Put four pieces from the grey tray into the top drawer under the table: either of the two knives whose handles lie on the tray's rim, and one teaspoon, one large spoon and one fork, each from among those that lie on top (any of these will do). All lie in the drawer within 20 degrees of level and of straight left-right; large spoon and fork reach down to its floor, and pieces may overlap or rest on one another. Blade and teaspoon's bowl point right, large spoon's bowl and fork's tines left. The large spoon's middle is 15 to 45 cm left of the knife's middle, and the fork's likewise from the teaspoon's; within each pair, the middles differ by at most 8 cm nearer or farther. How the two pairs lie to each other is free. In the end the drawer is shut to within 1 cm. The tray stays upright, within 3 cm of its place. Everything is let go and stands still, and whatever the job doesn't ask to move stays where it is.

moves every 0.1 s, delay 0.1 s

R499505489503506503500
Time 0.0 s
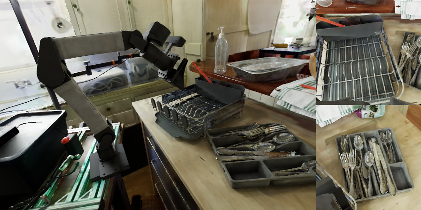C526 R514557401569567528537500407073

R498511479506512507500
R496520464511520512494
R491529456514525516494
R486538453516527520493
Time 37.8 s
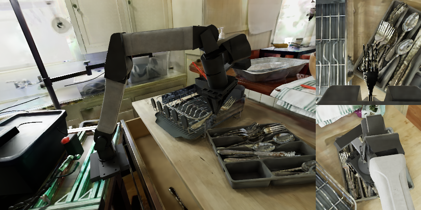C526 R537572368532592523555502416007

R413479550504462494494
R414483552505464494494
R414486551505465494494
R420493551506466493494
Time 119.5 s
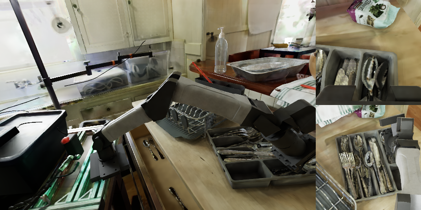C526 R592609333572569508511500401013

R503491497499501497500
R504491498498501497500
R503491498499501497500
R503491497
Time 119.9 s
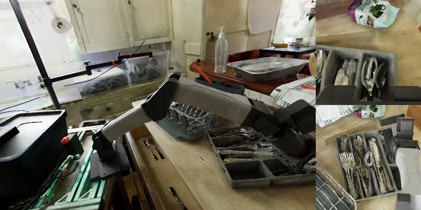C526 R593609333572569508511500401013

R502492497
R503491498
R502492499
R502493499
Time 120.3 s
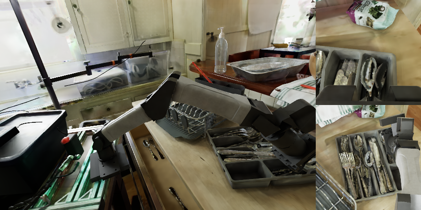C526 R593608333573568508511499401013

R502496499
R501499500
R499502501
R499502501
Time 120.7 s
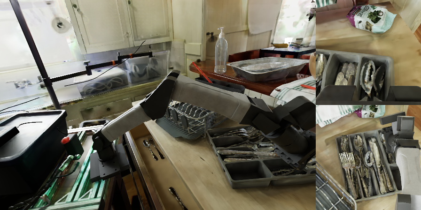C526 R594606332574567507510498401013

R499502501
R499502501
R499502501
R499502501
R499502500
R499502501
R499502501
R499502501
hold
R499501501
R499501500
R499500501
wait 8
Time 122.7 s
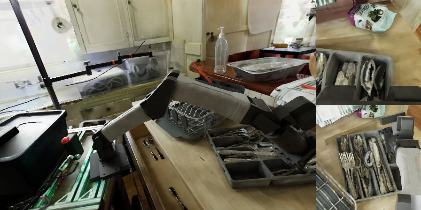C526 R593606333573568507510499401013

R501499500
hold
R501500500
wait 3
R501500499499500500488
R501500499499500500488
R501500499499500500494
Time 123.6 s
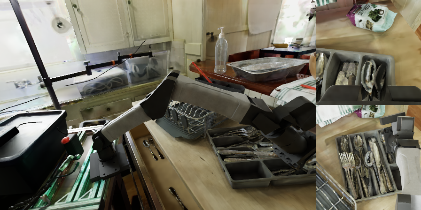C526 R593606333573568507511499401007

R501500498499500500494
R501501499499500500494
R500502499
R499503499
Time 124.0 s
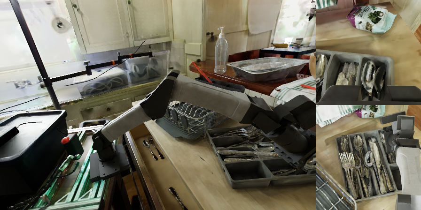C526 R594605333574567507511499401007

R499504499
R499504499
R499503499
R499503499
R499503500
R499503500
R500503500
R499503500
R499503501
R500503501
R499503501
R499503500
R499502500
R499500500
R499498501
R499497501
R499495501
R499493501
R499484499
R500475498
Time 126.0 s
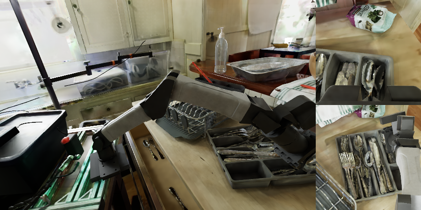C526 R593606332573568507511498401007

R501462499
R500455502
R496452509
R491452516
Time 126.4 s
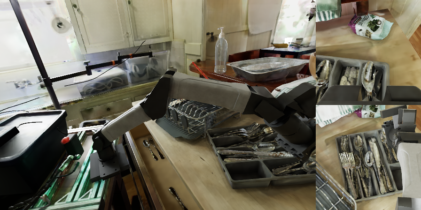C526 R594595332574566506511498401007

R488458518
R489458521
R493461517
R497463510501501497494
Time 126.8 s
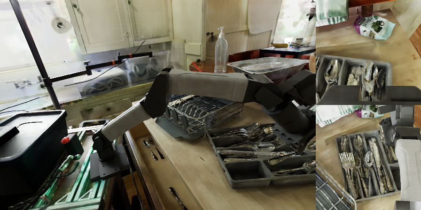C526 R591592336571570507511498401007

R499467504500501496494
R499470501500501496494
R499474501500501496494
R499474501500501496494
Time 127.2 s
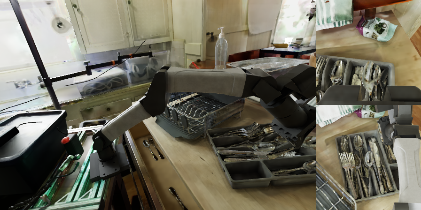C526 R591589337571570507511499401007

R501475501500501496494
R501480501500501496494
R501489501
hold
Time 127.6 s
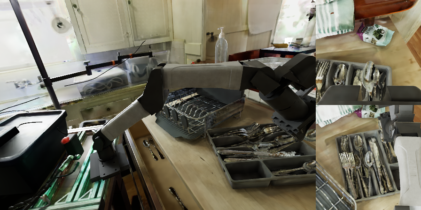C526 R591581337574567506510498401007

R500507501
R501513501
R501512500
R502510500
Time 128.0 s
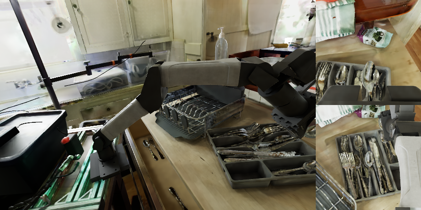C526 R591581337574567506510498400007

R502508500
R502508500
R501508500
R501508500
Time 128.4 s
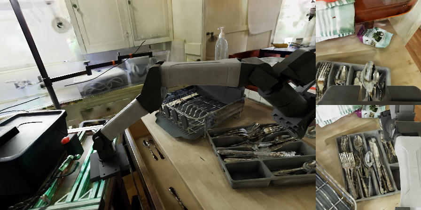C526 R591581337574567506510498400007

R500508501
R500506500
R500506500
R500505500
R500505501
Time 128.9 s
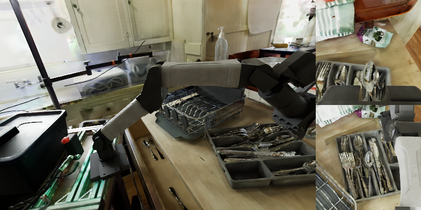C526 R591581337574567506510498400007

R500503501
hold
hold
hold
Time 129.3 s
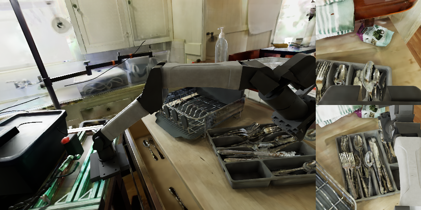C526 R591583338574567506510498401007

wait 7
R498495500
R496492500499500498494
R487485500499501497494
R478474500499503496494
R465457492499512494494
R459442484498521490494
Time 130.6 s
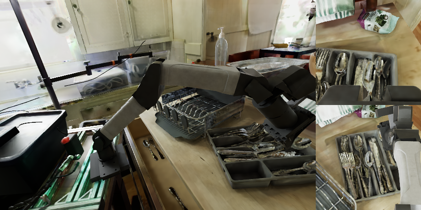C526 R584590339568573506509501400007

R450449475498532490494
R447465468498540492494
R441483469500545494494
R434497472503547497494
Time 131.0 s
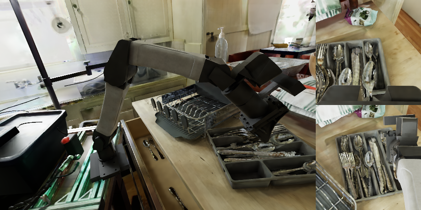C526 R563582336567572484477499403007

R426501480505547497494
R423498486505547496494
R420494493505547494494
R419493498506547493494
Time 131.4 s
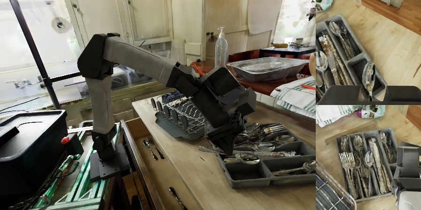C526 R539588334553577464442501418007

R416497502507546494494
R413503507508545496494
R421509510509540495494
R429514511510536494494
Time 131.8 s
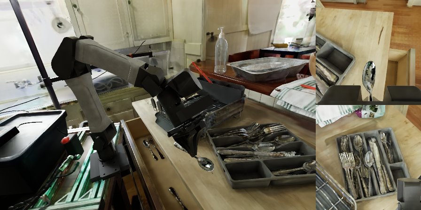C526 R511590337536578448412510454007

R454525509510526492494
R476534508510516490494
R496539504509508489494
R510537502509502487494
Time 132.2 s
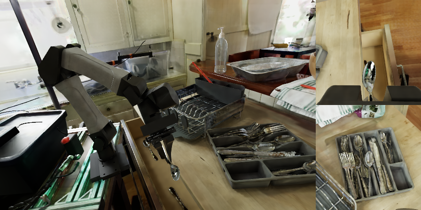C526 R497600340528581448405514472007

R521533500508500484494
R526533500507499484494
R521535502507498487494
R516535501507498489494
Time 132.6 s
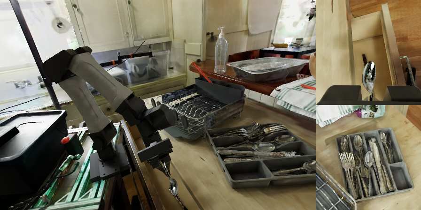C526 R497616341531584455405522476007

R509526500506499493494
R504519500504500496494
R507505499502500496494
R509498498500500496494
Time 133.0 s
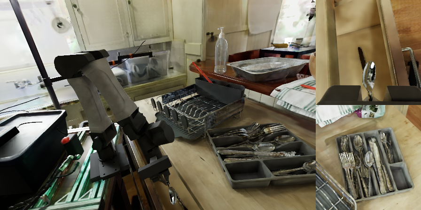C526 R495627343531587461405524478007

R508496497500500496494
R506496498500500497494
R505497498
R503497498
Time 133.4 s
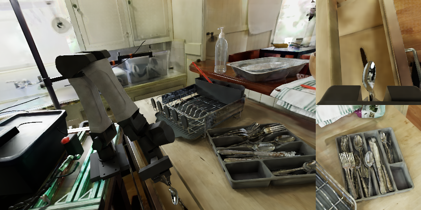C526 R497627342533586460406526477007

R503498499
R502498499
R502498499
R502498499
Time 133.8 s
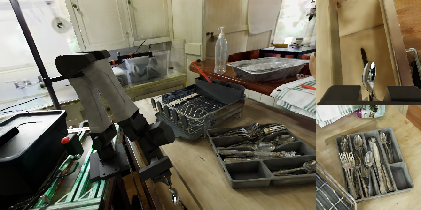C526 R497627342534586461406527478007

R502498499
R502498499
R502498499
R502498499
R502498499
R502498499
R502498499
R504506496498499499494
R507513493496497499494
R505522495496497501494
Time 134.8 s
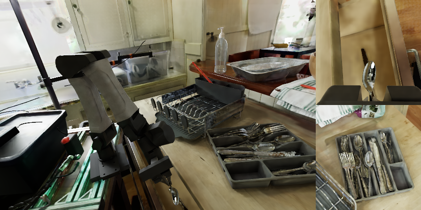C526 R498627341535585460407528476007

R501527499497497503494
R500524501498498503494
R500520501
R501517502
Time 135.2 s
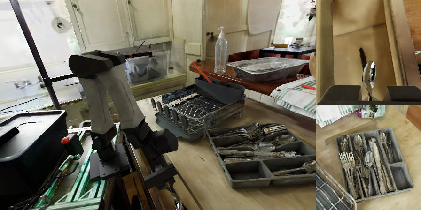C526 R499634341533586460406525475007

R502516503499499501494
R501515503500500500494
R503515503
R505514504501500498494
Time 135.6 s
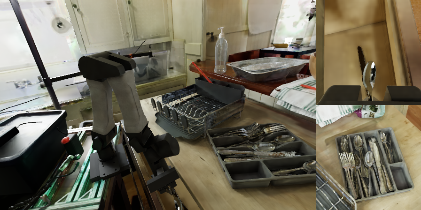C526 R499639341532586460406523474007

R508513505501500497494
R511512506502500496494
R513511507502500495494
R516510507502500494494
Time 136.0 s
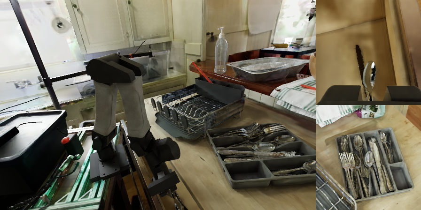C526 R499643342532586461406523474007

R517509508502500494494
R517509508503500493494
R515510508504501493494
R512512508504501493494
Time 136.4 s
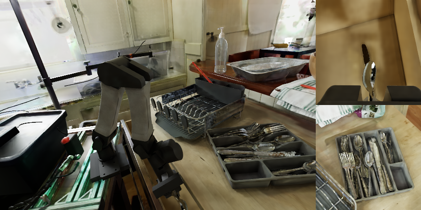C526 R505645343538585463408530474007

R511513508505501493494
R512513509505501493494
R513512509505501493494
R515510509505501492494
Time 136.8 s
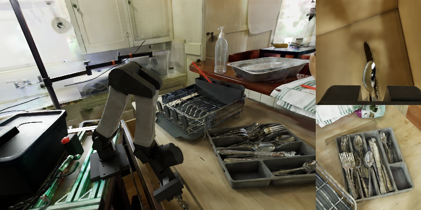C526 R506650344541584464409535477007

R518508510505500491494
R515510511505500492494
R511512511505500494494
R505509509504500496494
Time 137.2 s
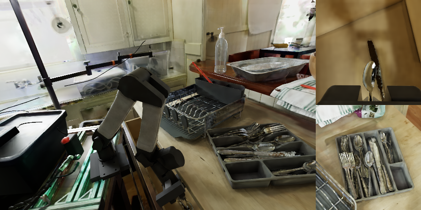C526 R510652345546582467411541478007

R500506508
R499503506
R497504506
R495505506
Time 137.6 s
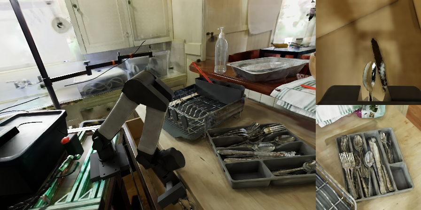C526 R513653346549581468413544479007

R494506506
R494505505
R494504504
R496502502
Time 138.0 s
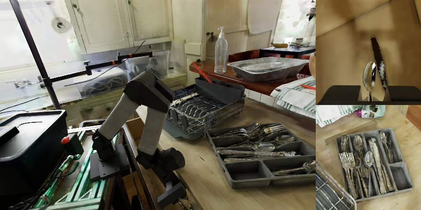C526 R512653347549582469413544479007

R497502501
R498501500
hold
hold
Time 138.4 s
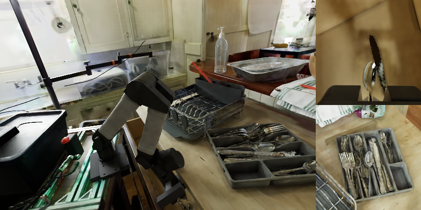C526 R511654347548582469412544480007

hold
hold
R500500500499500500514
R500500500499500500511
R500500500499500500510
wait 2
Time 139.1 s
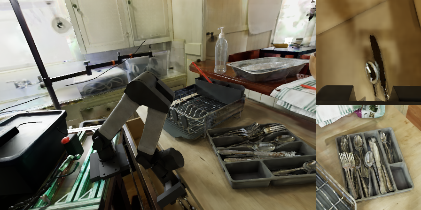C526 R511654348549582469413544479015

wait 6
R491500497499499505500
R482500495497498509500
R477497493496498511500
R477492492496498510500
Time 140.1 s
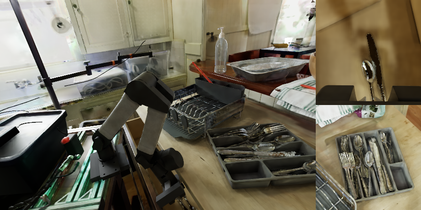C526 R508655348545584469411540478015

R480488490495499509500
R478488488495500510500
R475488488495500512500
R477487490495500512500
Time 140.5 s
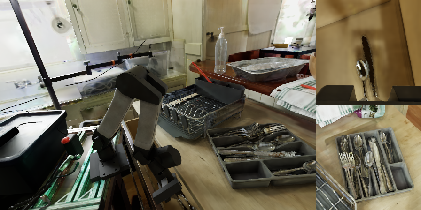C526 R503651346539586467409532475015

R479485490495499510500
R480485491496499509500
R479486492497499509500
R479486493498500508500
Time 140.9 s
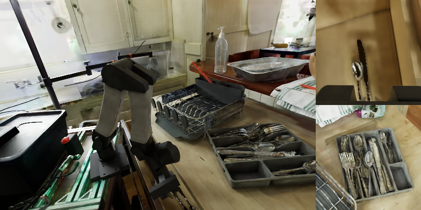C526 R499646344534587463407525473015

R480485495499500508500
R480484496499500508500
R481481498500500507500
R480479499501500506500
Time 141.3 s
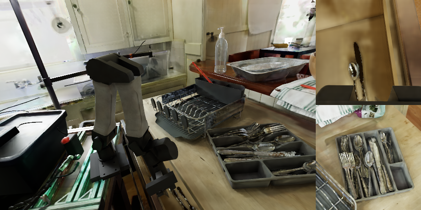C526 R496642343531587462406522473015

R481474502503500504500
R482470505504499502500
R487468504507493502500
R489469503510488502500
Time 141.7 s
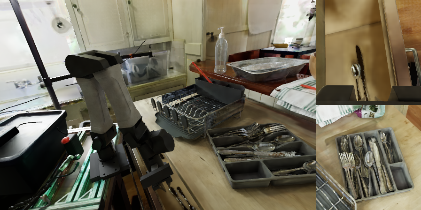C526 R495630342534586462407525473015

R488471496514481504485
R490468491516475503485
R480472487521474501500
R468478488526474500500
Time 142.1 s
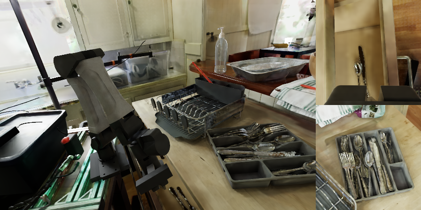C526 R492623335535590474409526468000

R459492486528478500500
R458504486528481499500
R473521490522485495500
R490531492515489490500
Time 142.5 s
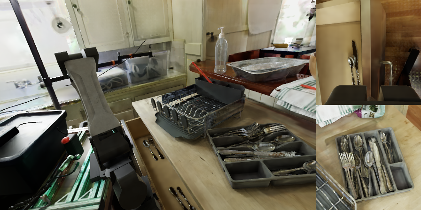C526 R478623323536593503412535467000

R506533501512492487500
R516530502509496486500
R527514498505499485500
R535502495501501484500
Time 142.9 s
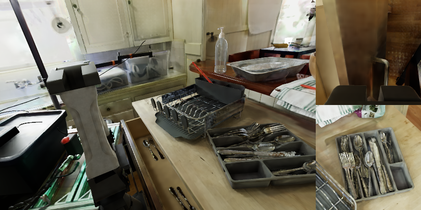C526 R478635329541589522417546469000

R546492497501502480500
R555490502503502476500
R565489506505502471500
R573486509506501467500
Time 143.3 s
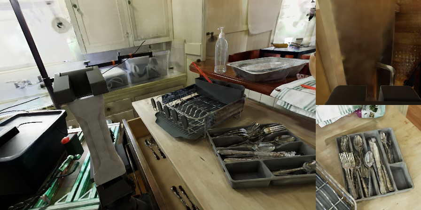C526 R485636330547585522420552471000

R574483510506501465500
R572481510506501465500
R565482509506501469500
R558483508506500472500
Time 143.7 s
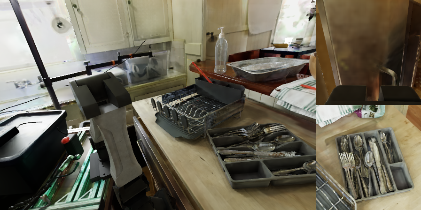C526 R502636337565570528434571477000

R545485505504500479500
R534487502502500484500
R525489501501500488500
R519492502501499491500
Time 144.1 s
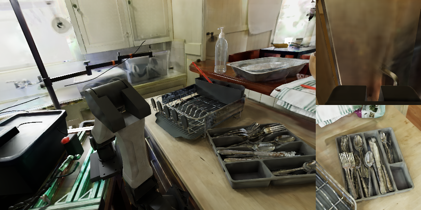C526 R513636341575558532445582481000

R514493501500499493500
R511492500500499494500
R508493499499499495500
R507493498500499495500
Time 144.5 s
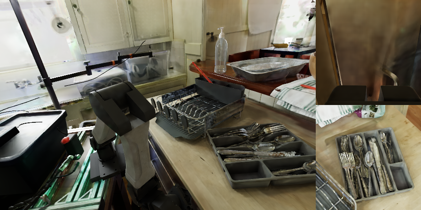C526 R515636342576556532447583482000

R507493498499499495500
R507492498499499495500
R506493498499499496500
R506493498499499496500
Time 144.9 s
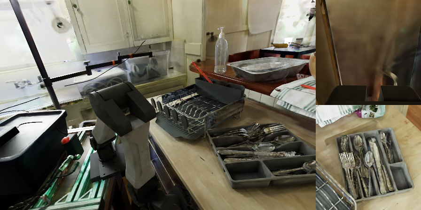C526 R515636342577555532448583482000

R506493498499499496500
R505494498500499496500
R505494498500499497500
R505494498500499497500
R505494498499499497500
R505494498500499497500
R505494498500499497500
R505494498500499497500
R505494498500499497500
R505494498499499497500
R505494498500499497500
R495489493499499499500
R486485488498499500500
R477480483497499503537
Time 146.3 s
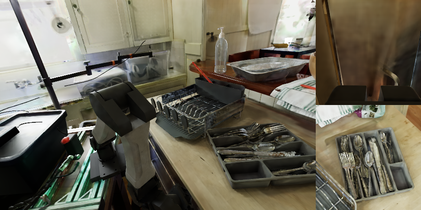C526 R515634341577554533450584481000

R469480480497499506537
R464485485498499511530
R464490493500498513509
R470487496500498511500
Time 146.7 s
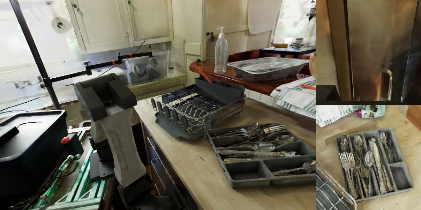C526 R510629334577557529447582478039

R472492499500498511500
R472497502501499512500
R473500502501499512500
R476499500500500512500
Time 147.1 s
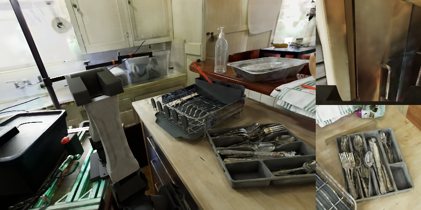C526 R505625332574560530445580476038

R478499498499500511500
R479498497499500511500
R480498497499500511500
R481499498499500510500
